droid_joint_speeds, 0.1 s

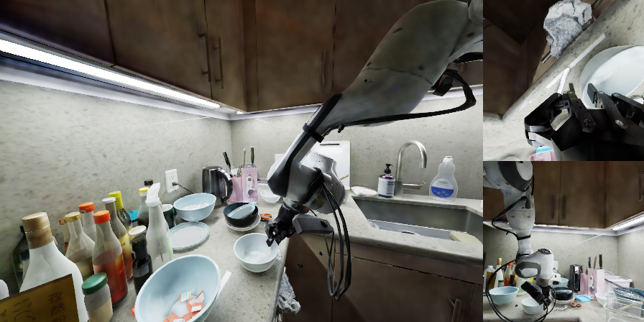R joints -16 24 22 -131 51 176 -32, 597 27 198, 37 21 -90, 21 93 30, 31. Camera 260 403 572, 79 -59 -15, -60 -80 -5

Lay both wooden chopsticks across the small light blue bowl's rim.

[0.52, -0.41, -0.76, -0.08, -0.83, -0.25, 1.22, 0.64]
